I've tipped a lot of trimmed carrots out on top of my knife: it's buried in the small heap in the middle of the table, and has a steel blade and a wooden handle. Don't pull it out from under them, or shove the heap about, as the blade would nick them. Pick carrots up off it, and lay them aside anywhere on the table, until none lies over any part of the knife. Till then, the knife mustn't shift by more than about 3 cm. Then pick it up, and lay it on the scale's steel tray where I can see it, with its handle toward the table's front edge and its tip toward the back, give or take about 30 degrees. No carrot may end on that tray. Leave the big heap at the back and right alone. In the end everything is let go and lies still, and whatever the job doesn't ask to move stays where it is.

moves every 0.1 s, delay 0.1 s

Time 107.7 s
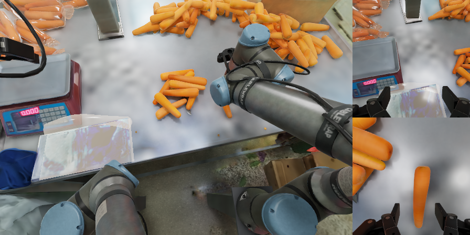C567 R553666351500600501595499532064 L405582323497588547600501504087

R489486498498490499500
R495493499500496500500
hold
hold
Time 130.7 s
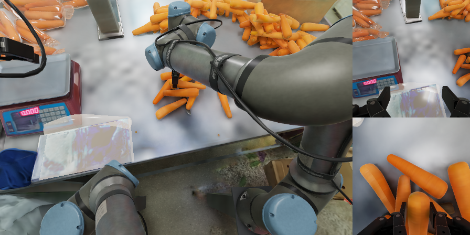C567 R497671366494596473505527596040 L405582323497588547600501504087

R508432501501508499490
R518434501503516498490
R532439500504523497490
R539443500504522497490
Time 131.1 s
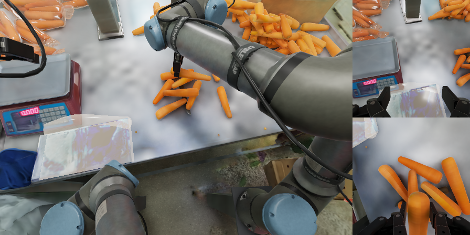C567 R501648366492597476517525595040 L405582323497588547600501504087

R535459499503522496490
R525470500503522496490
R511486500502515497490
R505493501501507499490
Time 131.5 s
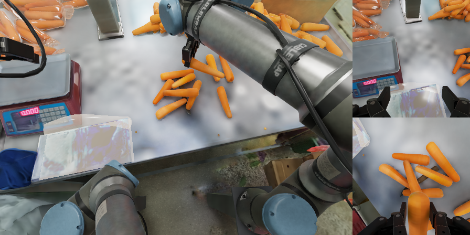C567 R512634366491598482544520588040 L405582323497588547600501504087

hold
hold
hold
R506505502501502499490
R523521508502510498490
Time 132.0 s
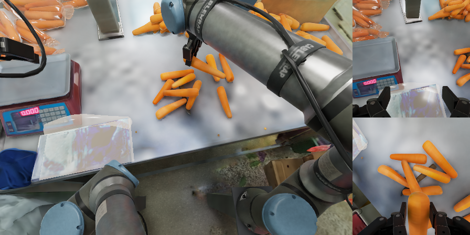C567 R512633366491598482547520586040 L405582323497588547600501504087

R547542514504521496490
R570560517505531494490
R585570512506536493490
R595573503506539493490
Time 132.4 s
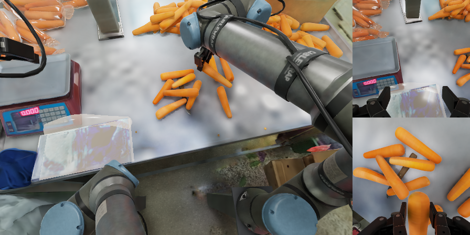C567 R530649371493599489569513571040 L405582323497588547600501504087

R596569492506539494490
R587558485506536494490
R570544482505530495490
R545527486503519497490
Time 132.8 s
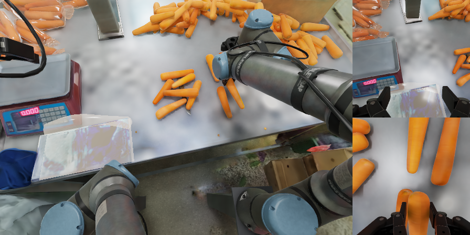C567 R563673368498600499595502532040 L405582323497588547600501504087

R521512493501509499490
R505503498
hold
hold
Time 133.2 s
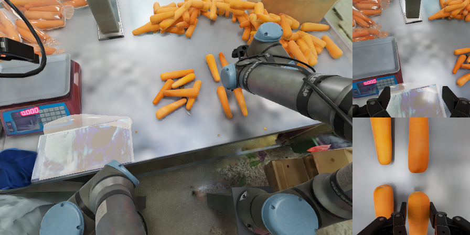C567 R571678365500600501598500521040 L405582323497588547600501504087

hold
R500506499
R500512499
R500517499
R500516499
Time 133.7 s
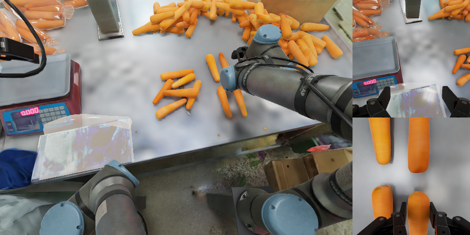C567 R571680365500600501598500521040 L405582323497588547600501504087

R500511500500500500522
R500506500500500500522
R500499500500500500522
R500495500500500500517
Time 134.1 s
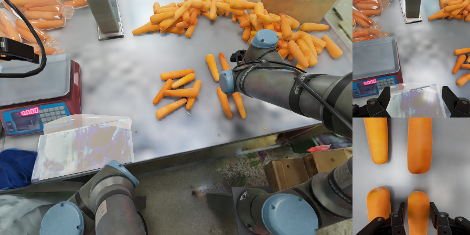C567 R571684365500600501598500521051 L405582323497588547600501504087

R500476500500500500505
R500459501
R491442500501492500500
R482439498500483499500
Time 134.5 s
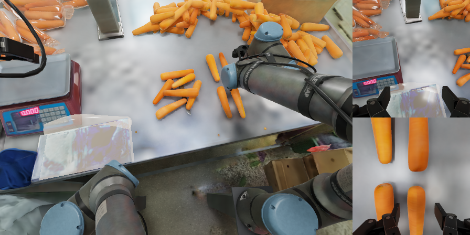C567 R571675364500600500598500521062 L405582323497588547600501504087

R477451498500477499500
R480467498499477499500
R489487499499486499500
R495493500500493500500
